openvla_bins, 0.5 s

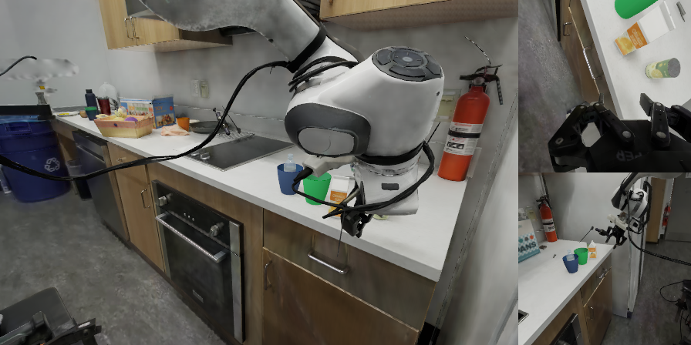R 222 102 523, 19 64 75, 80 -54 26, 64. Camera 537, 0 -93 -37

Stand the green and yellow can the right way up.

146 120 135 185 158 163 186
